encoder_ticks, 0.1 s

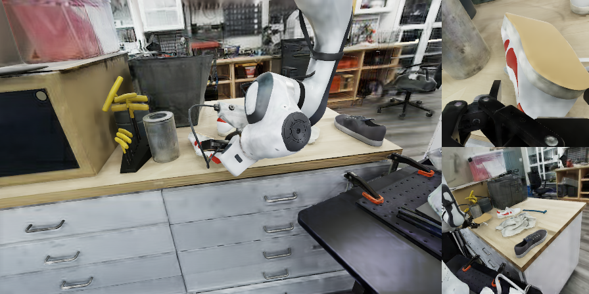R joints 21 30 26 -135 -132 124 -5, 480 360 54, 88 10 -47, -7 -94 -33, 88. Camera -88 593 384, 81 -35 -47, -43 -90 -7
2284,2393,2339,516,552,3454,1996,88

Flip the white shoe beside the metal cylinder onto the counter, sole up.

2286,2390,2338,513,544,3449,2001,88
